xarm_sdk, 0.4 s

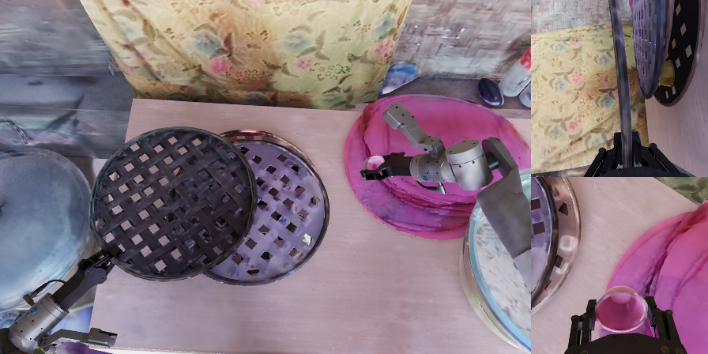R 566 -232 109, 39 43 -81, 65 -75 -9, 58. L 324 323 146, 79 -61 -5, -5 1 -100, 12. Camera 123 6 948, 43 2 -90, 5 -100 0
right.set_servo_cartesian([565.9, -232.4, 108.8, -174.0, -35.1, 37.3])
right.set_gripper_position(678)
left.set_servo_cartesian([324.4, 322.9, 146.4, -92.8, -1.3, -127.9])
left.set_gripper_position(136)

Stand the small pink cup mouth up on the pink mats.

right.set_servo_cartesian([605.7, -337.8, 101.8, -178.1, -19.2, 26.8])
right.set_gripper_position(610)
left.set_servo_cartesian([351.3, 234.5, 134.5, -94.3, -2.8, -139.6])
left.set_gripper_position(0)
